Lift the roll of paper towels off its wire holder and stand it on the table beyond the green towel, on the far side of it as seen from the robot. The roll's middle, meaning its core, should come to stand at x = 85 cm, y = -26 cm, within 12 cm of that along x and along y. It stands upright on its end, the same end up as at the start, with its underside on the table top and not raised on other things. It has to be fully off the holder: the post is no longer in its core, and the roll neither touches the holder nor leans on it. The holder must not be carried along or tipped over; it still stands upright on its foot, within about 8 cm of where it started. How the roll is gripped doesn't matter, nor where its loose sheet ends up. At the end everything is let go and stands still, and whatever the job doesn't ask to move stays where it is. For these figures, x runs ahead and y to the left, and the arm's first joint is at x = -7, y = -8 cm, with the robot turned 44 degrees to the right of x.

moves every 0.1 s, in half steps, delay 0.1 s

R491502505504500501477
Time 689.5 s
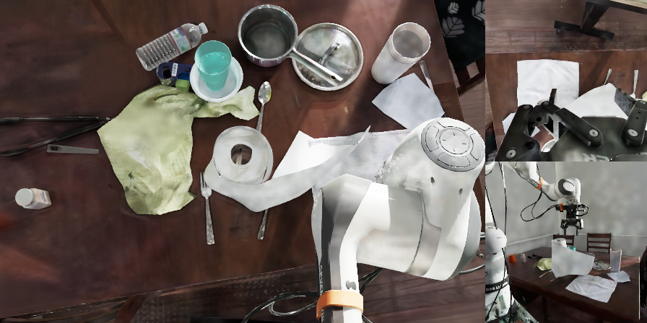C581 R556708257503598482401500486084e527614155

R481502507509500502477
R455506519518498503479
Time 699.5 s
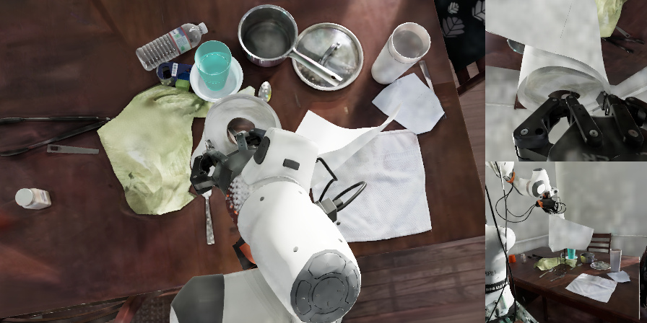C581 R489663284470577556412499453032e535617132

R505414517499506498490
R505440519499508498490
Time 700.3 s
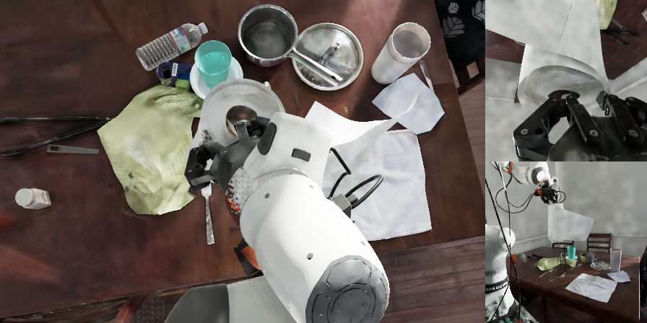C581 R489653284470577556412499453032e535617132

R504500520499506498490
R501498516
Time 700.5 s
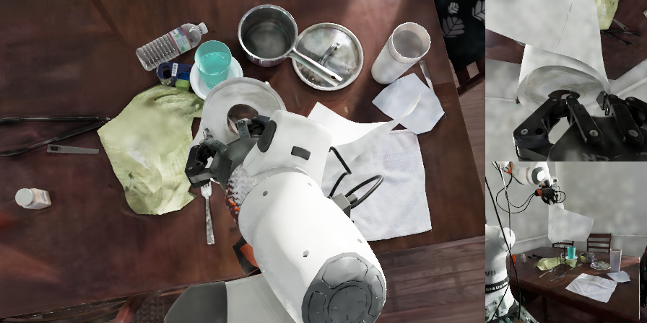C581 R490654286471577556411499455031e535616133

R499498511
R499498504
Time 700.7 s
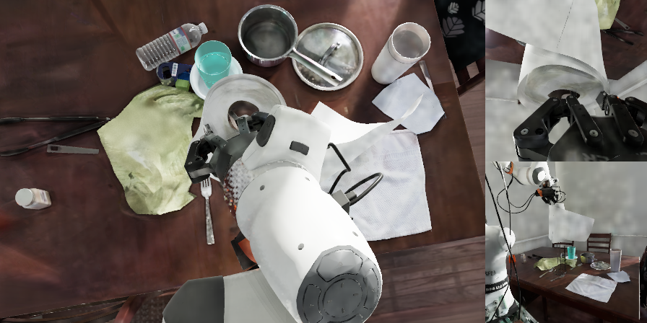C581 R490654287472578556410500456030e534616134

hold
hold
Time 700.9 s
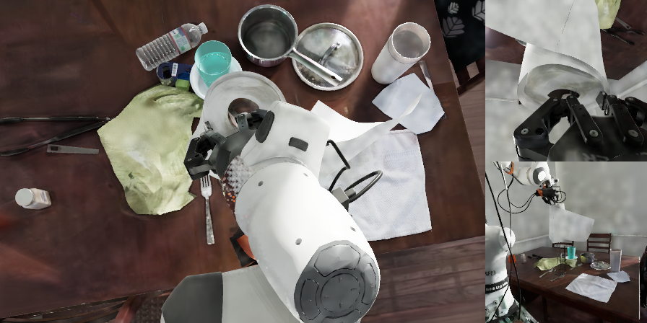C581 R490654287472578556410500456030e534616134

hold
hold
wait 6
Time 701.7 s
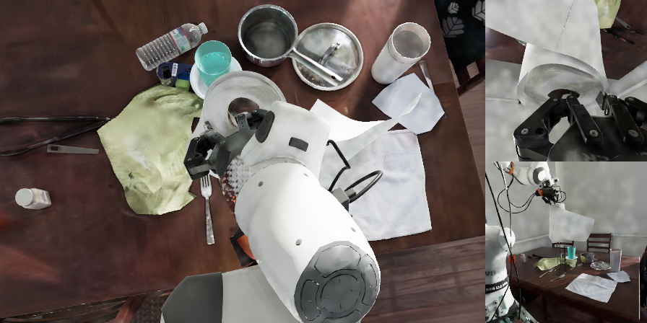C581 R490653287472577557410500456030e534616134

hold
hold
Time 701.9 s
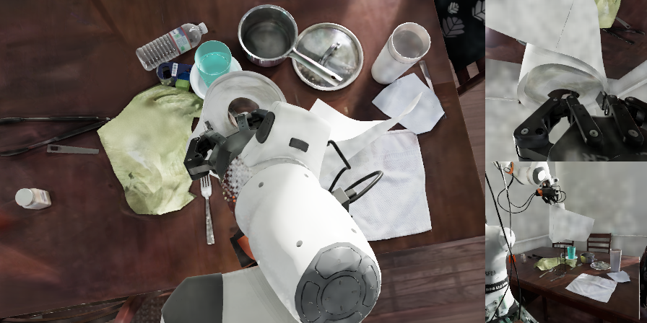C581 R490653287472577557410500456030e534616134

R499504498
R499504498
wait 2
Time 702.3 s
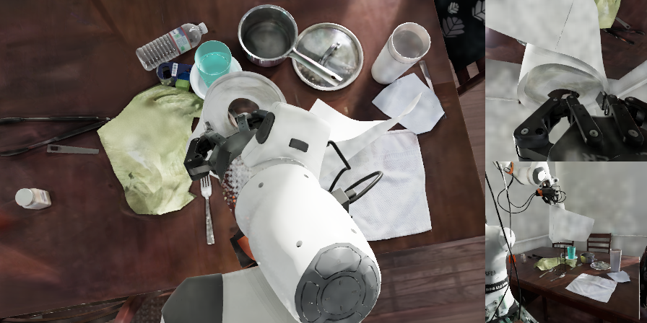C581 R490653287472577557410500456030e534616134

hold
hold
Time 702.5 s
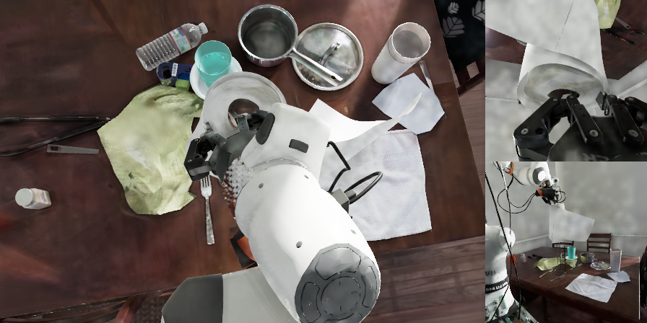C581 R490654287472577557410500456030e534616134

hold
R491500507
R483500513
R462502527
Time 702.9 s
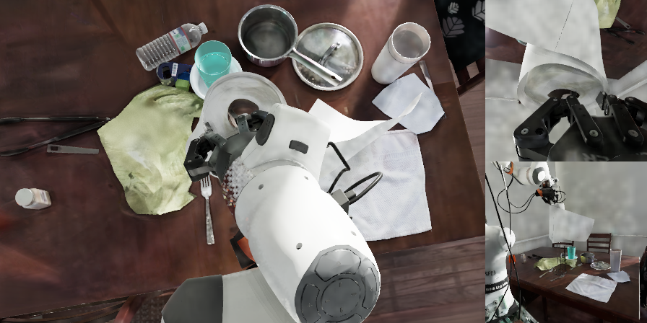C581 R489653287472577557410500456030e534616134

R446504542
R430504559
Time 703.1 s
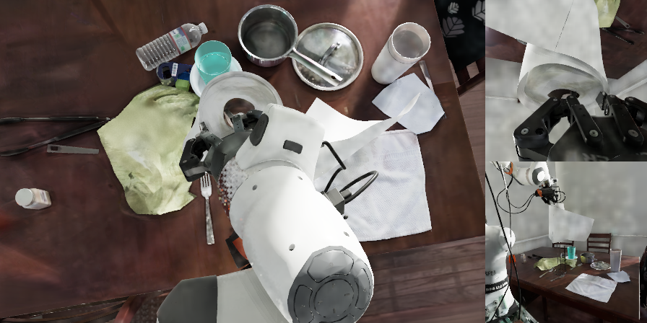C581 R486654287471577557411500455030e534616135

R419504573498500499490
R420500579
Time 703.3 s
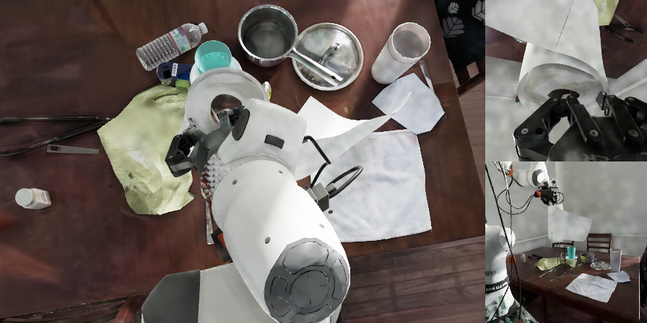C581 R481654290471577557411500455030e532615139

R422500583498500499490
R422500584
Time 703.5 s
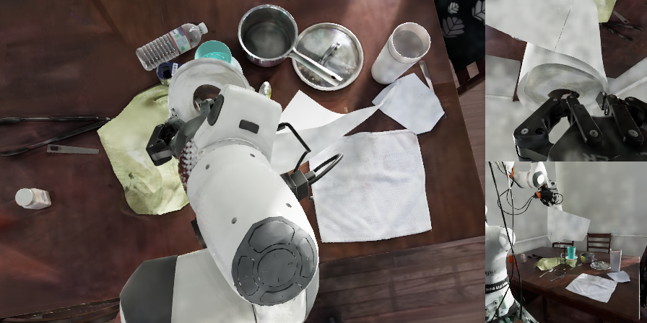C581 R473655295471577557411501454030e529614145

R420498585498500499490
R441498569
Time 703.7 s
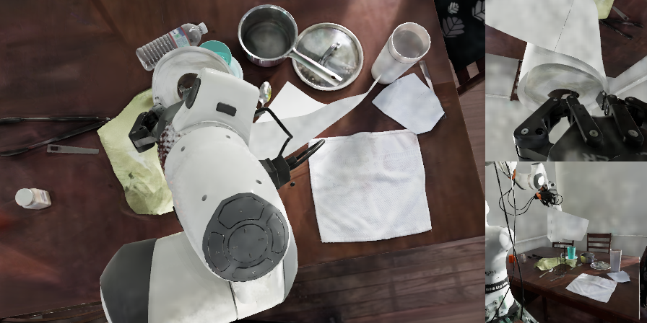C581 R469655298471577557412501453030e527614149

R439500569
R435502572498500501490
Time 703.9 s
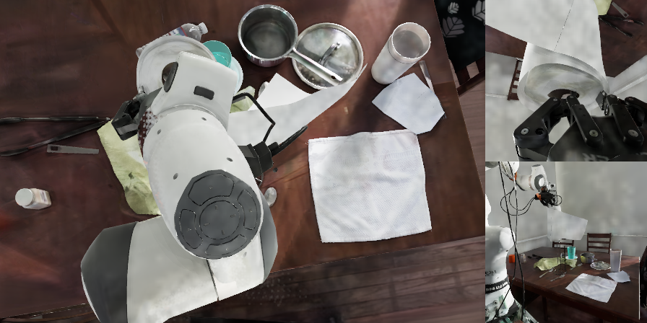C581 R465655301471577556412501453030e524614153

R426504577
R440504567
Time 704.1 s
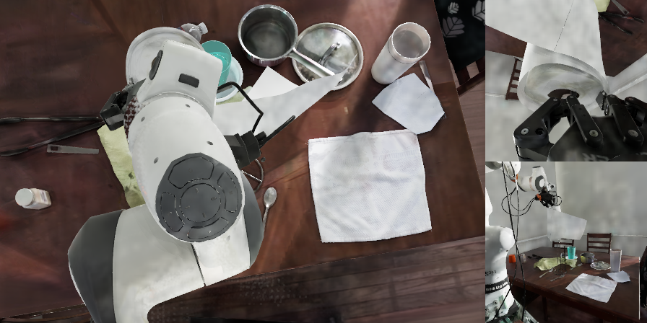C581 R460656305470577556412501452030e522614158

R437510570498500499490
R435516572
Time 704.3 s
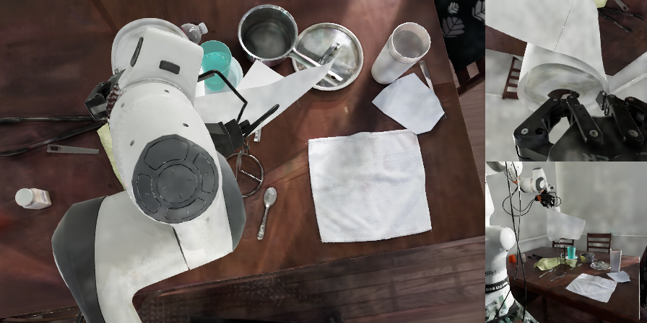C581 R454657309470577556413501452030e519615163

R426518577
R441516564
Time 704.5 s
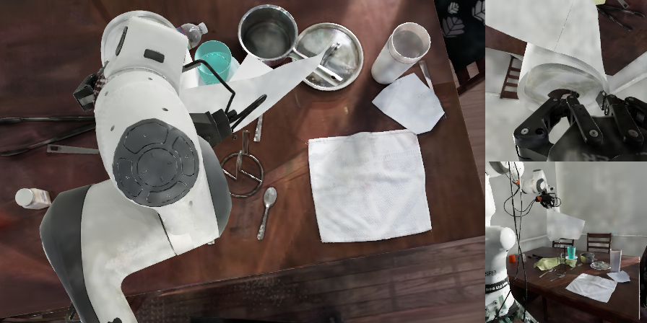C581 R451657311470578556413501451030e517615166

R440522567496500499490
R437526570
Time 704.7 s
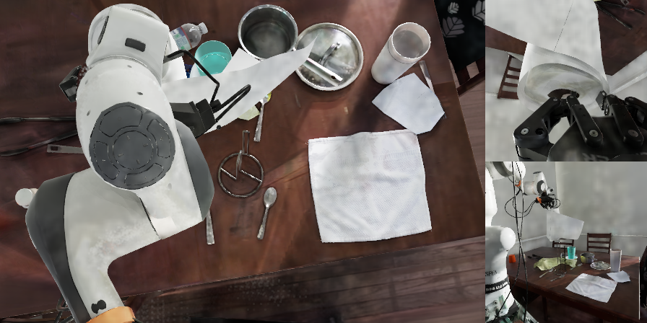C581 R445659315470578555413501451030e514617172

R430530576
R445524563
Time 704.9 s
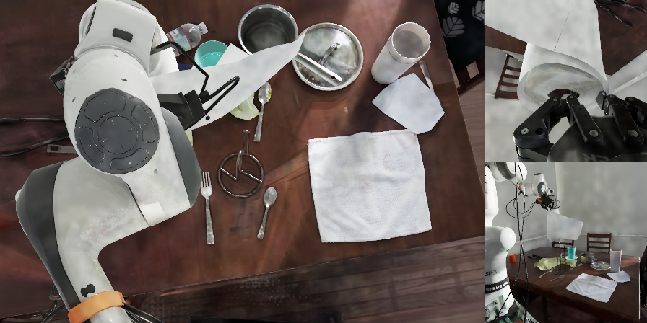C581 R442661318470578555413501450030e513618175

R443532564
R442536566498500499490
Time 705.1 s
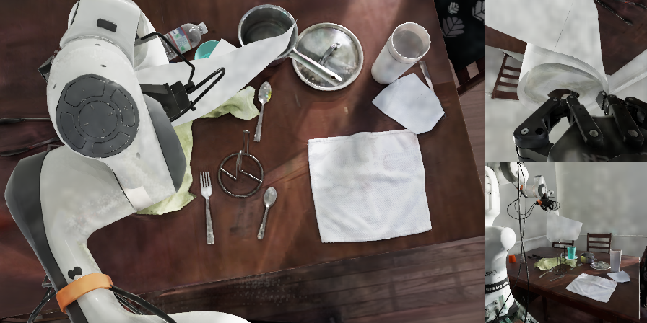C581 R437663321470578555413501450030e510620179

R435542570
R449534560
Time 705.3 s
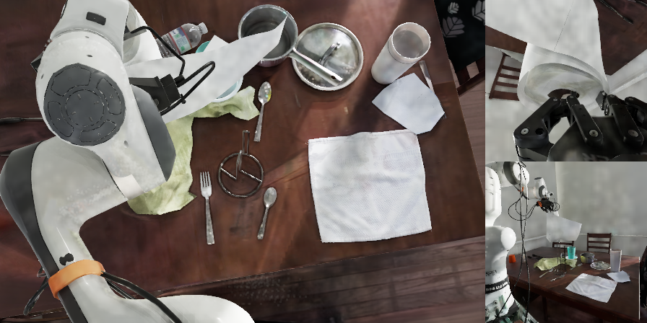C581 R433665324470578554414502449030e508622183

R445542561
R443546564
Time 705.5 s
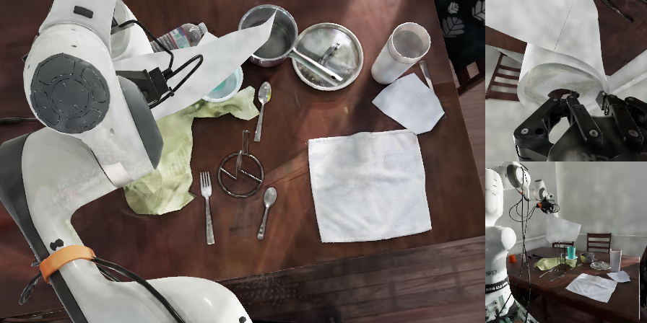C581 R428669327470579554414502449030e505625188

R438552567498500501490
R450542560
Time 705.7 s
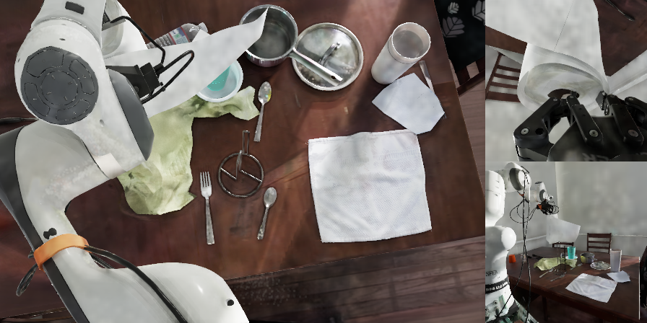C581 R424673330469579553414502448030e502628191

R451548562
R450552564
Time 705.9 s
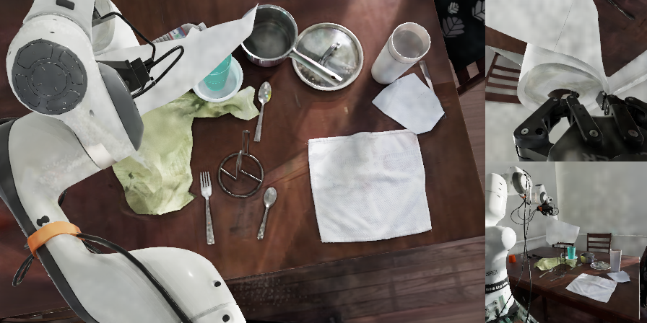C581 R422675332469579553415501448030e500630194

R442558566499502498490
R453548555
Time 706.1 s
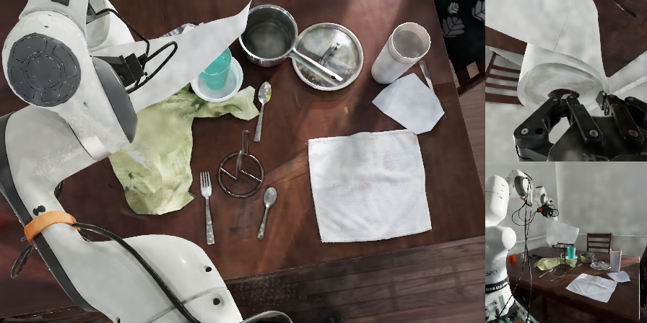C581 R418678335469579553415502448030e498633198

R452554557
R450556560498500499490
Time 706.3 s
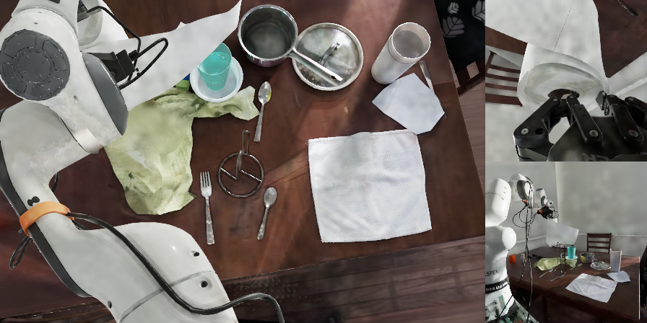C581 R414682337469579553415502447030e495637201

R447562563
R459552553
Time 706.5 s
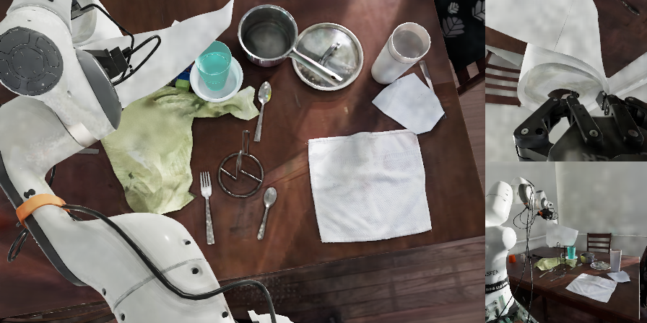C581 R410685340468579553415502447030e493641204

R462564550
R464572548
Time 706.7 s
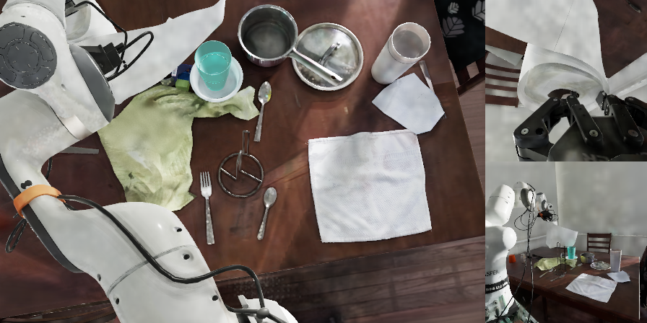C581 R407689343468578553416502446030e490646207

R462580548
R472566541
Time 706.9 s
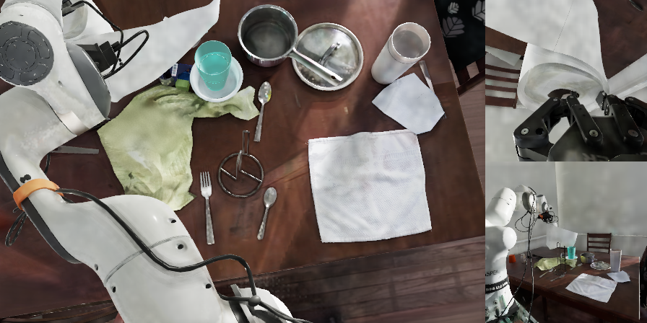C581 R404694345468579553416502446030e488651210

R477574538
R483582534
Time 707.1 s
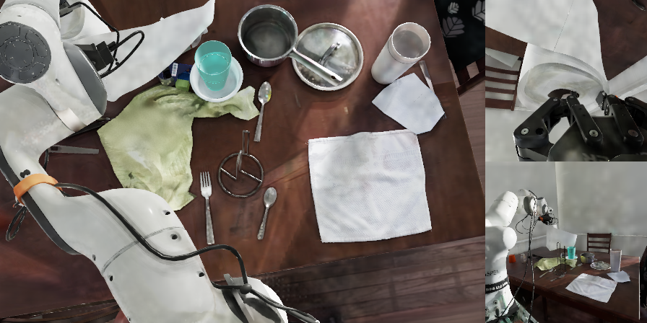C581 R401699347468579553416502446030e486656212

R484590532
R489594526
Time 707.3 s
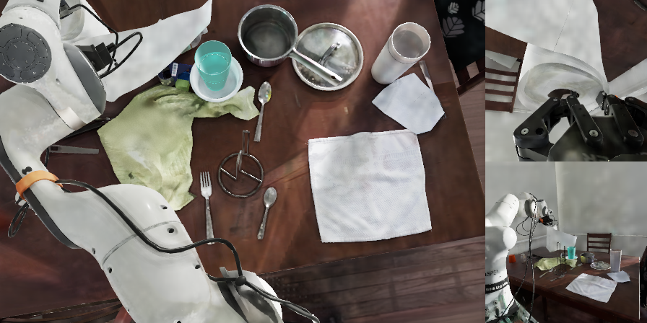C581 R400705348468579552416502446030e485661214

R494588523
R500578521
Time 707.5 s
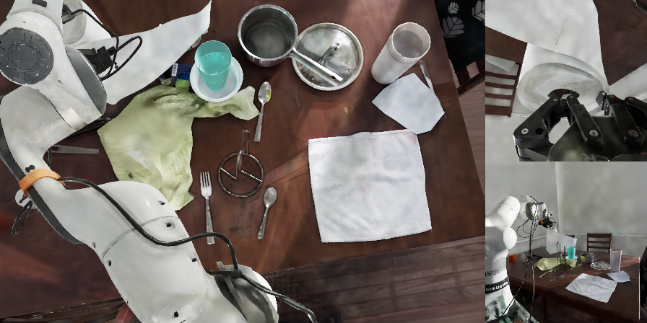C581 R399711349468580551416502446030e484664215

R503556518
R507546517
